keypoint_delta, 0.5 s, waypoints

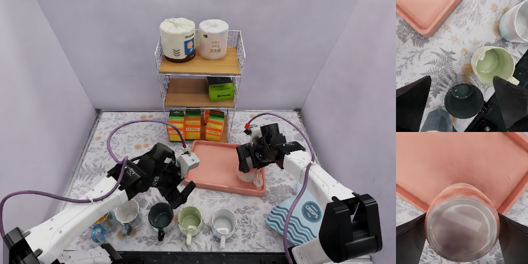R 207 740 445, -32 82 48, 90 11 41, 87. L -71 683 310, 52 80 30, 56 -6 -82, 90. Camera 862, 0 77 64, 100 0 0

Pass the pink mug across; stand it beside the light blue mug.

R489465497466433506374482463 L467499517551430506557454518
